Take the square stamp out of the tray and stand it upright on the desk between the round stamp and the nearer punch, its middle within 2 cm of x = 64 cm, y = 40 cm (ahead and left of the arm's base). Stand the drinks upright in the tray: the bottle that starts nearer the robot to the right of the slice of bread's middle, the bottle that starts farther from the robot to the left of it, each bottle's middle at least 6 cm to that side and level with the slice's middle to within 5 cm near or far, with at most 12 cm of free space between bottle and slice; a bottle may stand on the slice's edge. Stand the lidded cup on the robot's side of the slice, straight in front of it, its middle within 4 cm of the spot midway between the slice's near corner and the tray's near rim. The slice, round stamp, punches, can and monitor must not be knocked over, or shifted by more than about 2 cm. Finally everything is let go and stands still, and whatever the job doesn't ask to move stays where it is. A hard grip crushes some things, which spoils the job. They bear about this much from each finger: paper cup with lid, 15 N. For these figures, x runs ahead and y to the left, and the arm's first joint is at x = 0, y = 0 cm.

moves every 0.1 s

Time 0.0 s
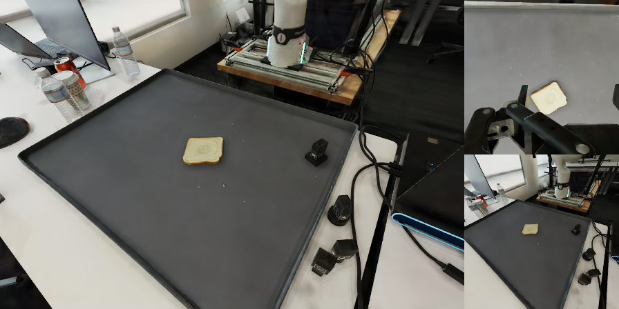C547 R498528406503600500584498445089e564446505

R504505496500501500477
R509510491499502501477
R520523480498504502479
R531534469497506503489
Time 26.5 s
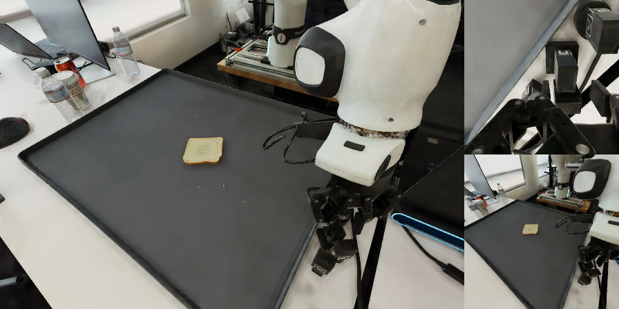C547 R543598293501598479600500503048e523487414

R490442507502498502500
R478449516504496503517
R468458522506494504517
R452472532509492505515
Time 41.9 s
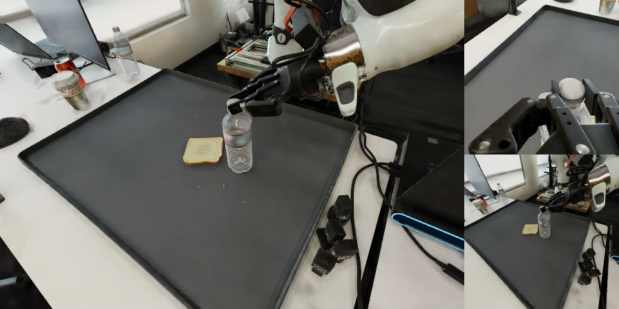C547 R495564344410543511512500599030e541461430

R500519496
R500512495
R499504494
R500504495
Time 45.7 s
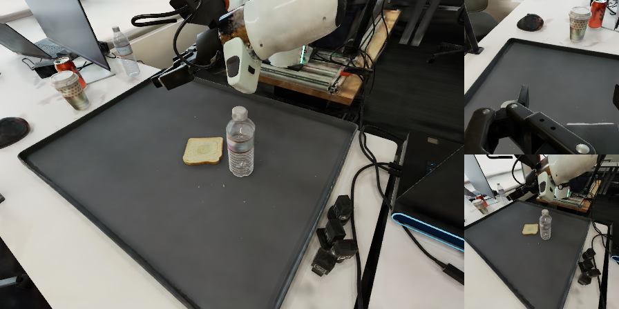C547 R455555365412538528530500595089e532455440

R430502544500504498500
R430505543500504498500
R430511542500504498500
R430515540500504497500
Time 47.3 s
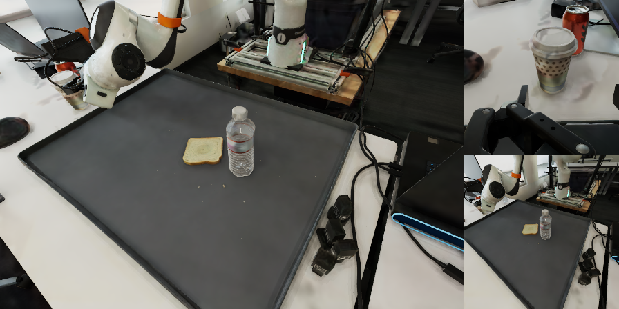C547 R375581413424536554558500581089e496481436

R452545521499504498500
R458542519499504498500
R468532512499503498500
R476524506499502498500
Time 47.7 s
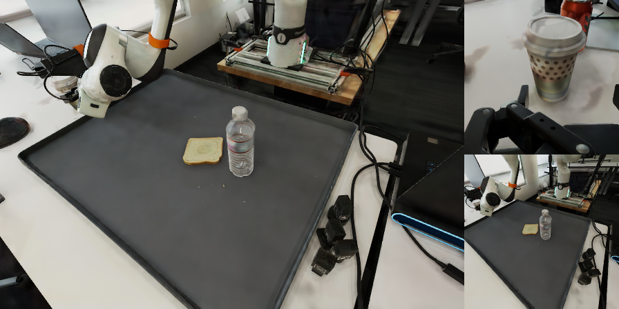C547 R366591420427535558562500578089e489492436

R484515500498500497500
R489509497498499497500
R493505496498499497500
R495504497498499497500
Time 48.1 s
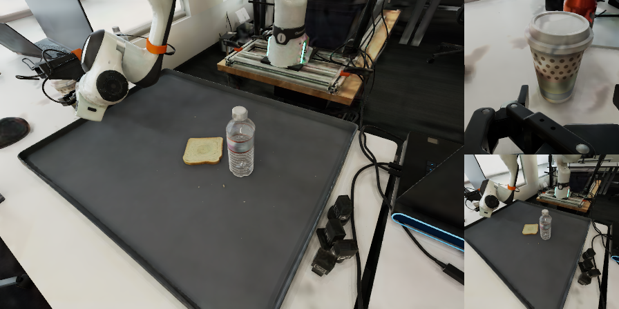C547 R363594420427534559563501577089e487496435

R496505498499499497500
R496506499499499496500
R497505499499499497500
R497503500
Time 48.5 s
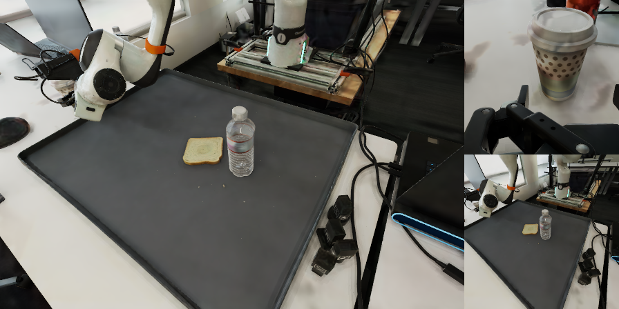C547 R362595420428537558563500578089e487497436

R498502500
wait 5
R498501502
R496503504
R489508508
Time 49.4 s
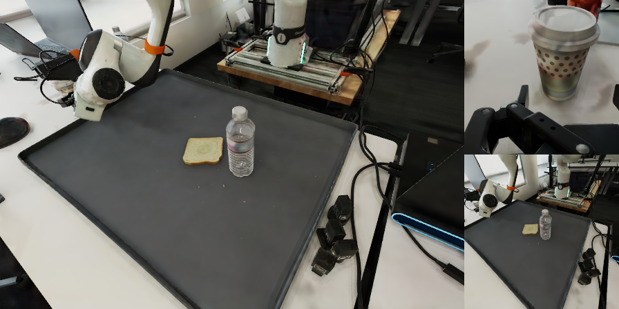C547 R361595420428537558563500578089e486497436

R482513512
R477516515
R474518517
R475516515
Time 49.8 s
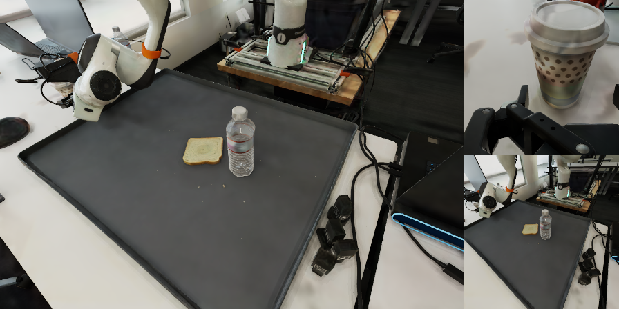C547 R356600425428538558563500578089e483502438

R476514513
R478511511
R479509510
R479509511
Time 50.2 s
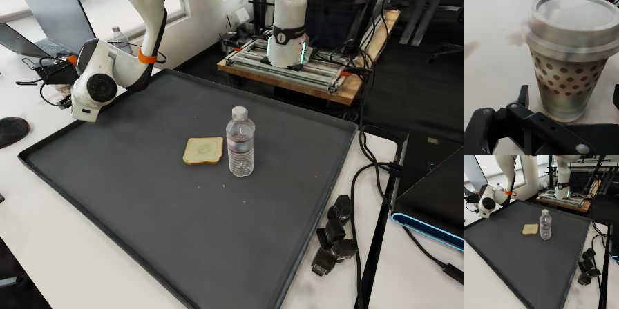C547 R350603430428538558563500578089e480508440

R479509511
R480509511
R481509511
R485507508
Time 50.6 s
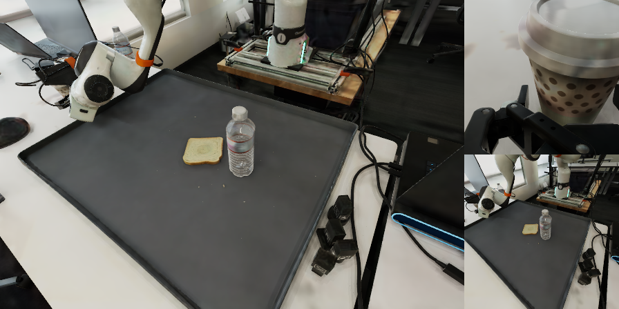C547 R345605434428538558563500578089e478513442

R488506505
R492503502
R495502499
R497501499500500500487
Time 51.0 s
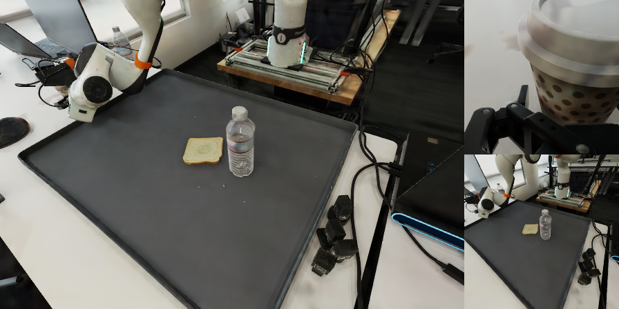C547 R343607435428538558563500578089e477516443

R498500499500500500487
R499500500500500500489
hold
hold
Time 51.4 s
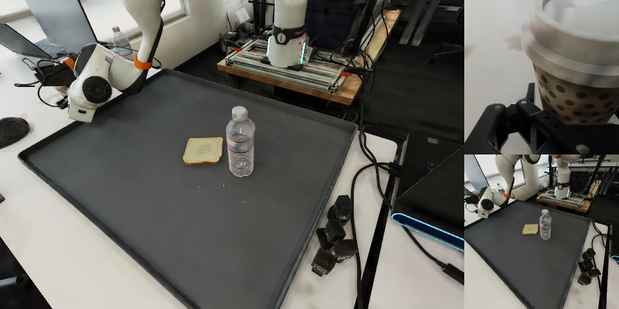C547 R343606434428538558563500578076e477516443

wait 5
R500498500
R500496500
R500490500
R500485500
R501479500
R502473500
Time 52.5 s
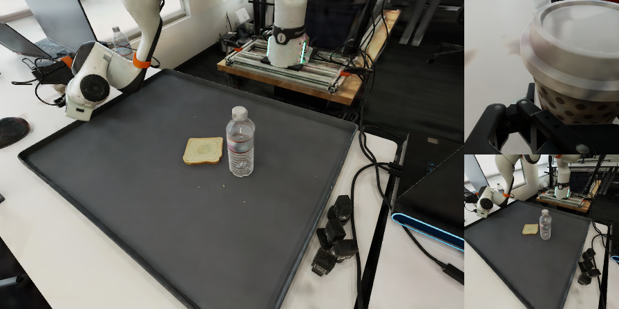C547 R341604434427537558562500578076e477515443

R504467500
R506463501
R509462502
R511461503
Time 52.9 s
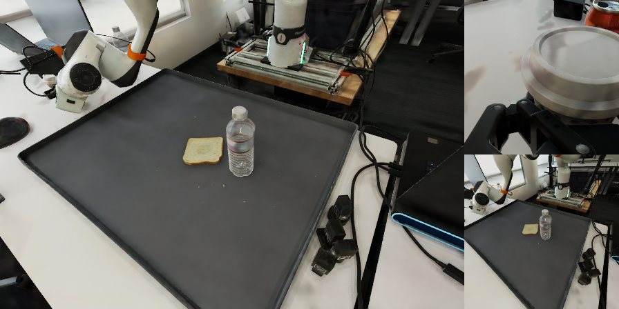C547 R339595434427536558562501578076e478511443

R512468503
R513474503
R514484503
R514491502
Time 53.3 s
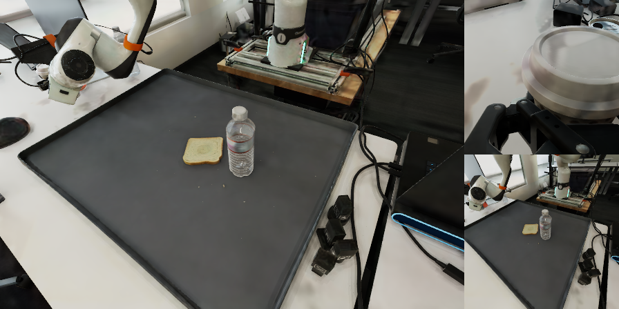C547 R339588434427537558562501578076e478506444

R514495502
R513495501
R512495501
R511494501
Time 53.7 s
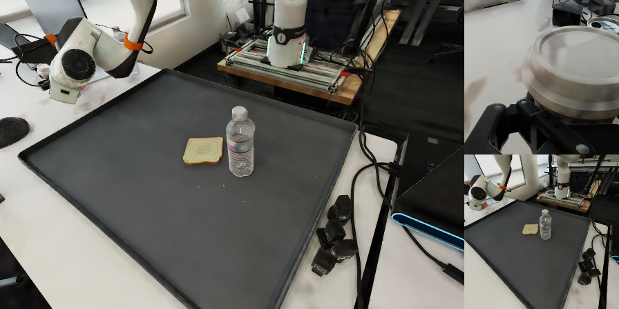C547 R340588434427537558562500578076e479505444

R511495501
R510498503
R509503504
R506506505
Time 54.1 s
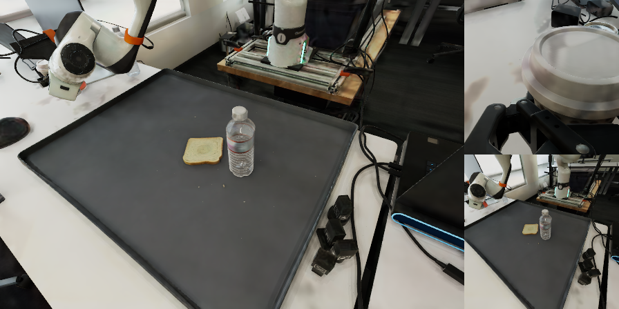C547 R342586434428538558562500578076e480501443

R503506504
R500504502
R498501499
R496499498
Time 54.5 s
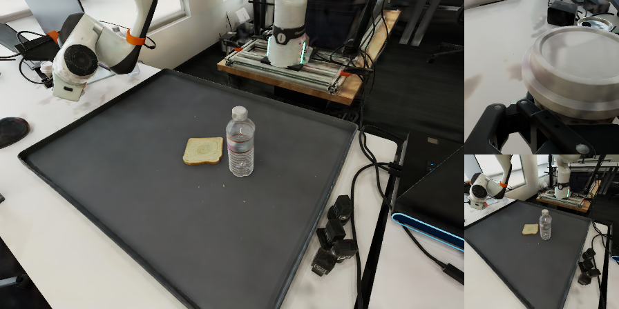C547 R343587435428538558563499578076e480500444

R496499497
R496499498
R496499498
R496499498
R496500499
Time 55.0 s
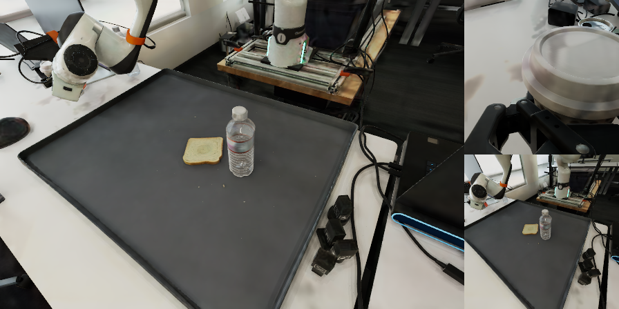C547 R343587435428538558563500578076e480500443

R497501499
R498502499
R498502500
R498502500
R498502500
R498502500
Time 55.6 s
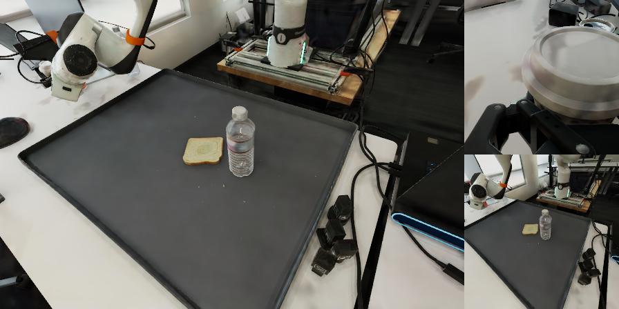C547 R343587434428538558563500578076e480501443

hold
hold
hold
hold
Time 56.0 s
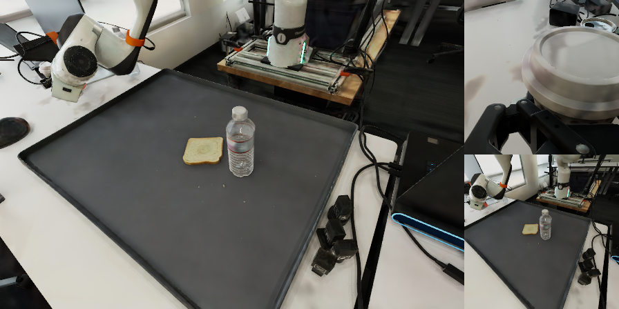C547 R342587434428537558563500578076e480501443

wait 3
R503500498
R506500496
R514500489
R523500483
R536500474
R547499469
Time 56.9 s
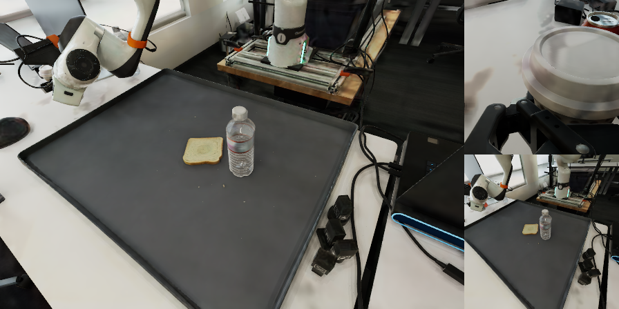C547 R345589428427538556561500579076e482501441

R559496466
R567492465
R573491467501502500500
R577491471
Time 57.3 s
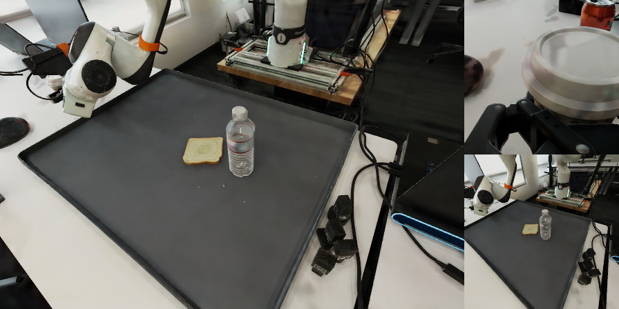C547 R359589414425537555559500580076e488496435

R581491478500501500500
R583491483500500499500
R586490490500497499500
R589488495501496500500
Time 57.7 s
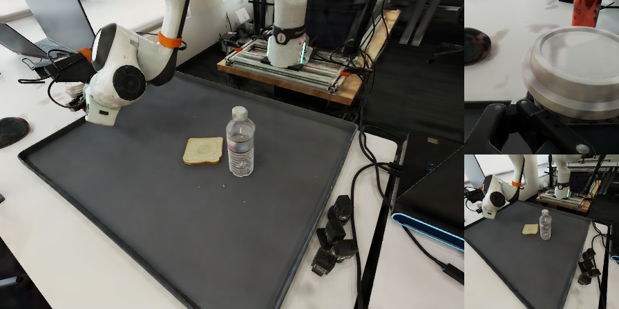C547 R379590404424538552557501582076e497487430

R592487501501494500500
R595487505501492500500
R597486508501491501500
R598485511501490501500
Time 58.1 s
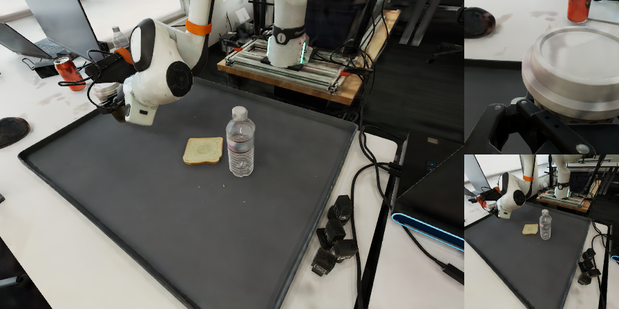C547 R402591400419539545548500588076e507476430

R598484512501490501500
R597484512501489501500
R596483512501489502500
R594482512501489502500
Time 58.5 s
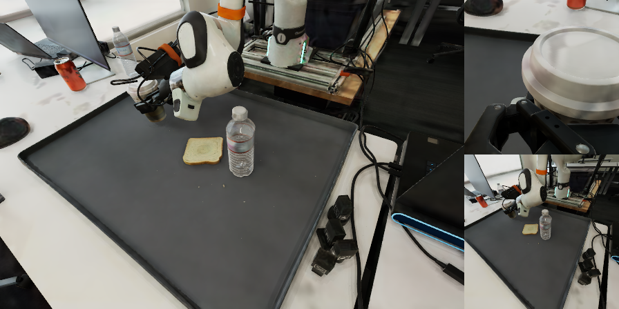C547 R428592398415539535538499593076e518466433

R592482512501488503500
R590482512500488503500
R588481511500488503500
R586481511500488503500
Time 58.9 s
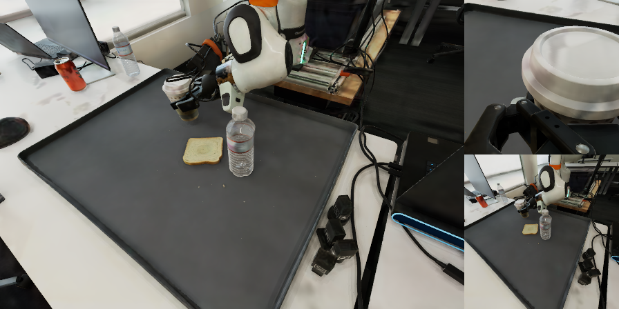C547 R451592397412540525527499596076e527460435

R583481511500488504500
R581482512500490504500
R574482514500492504500
R566483514500495503500
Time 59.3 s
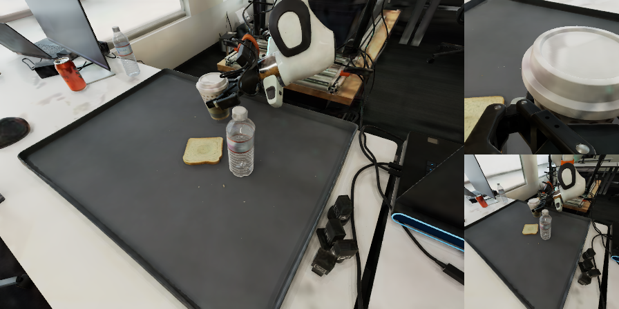C547 R478592395409540512513500599076e537456437

R554484514500497504500
R545485514500500504500
R532493514500501504500
R523501514500502504500
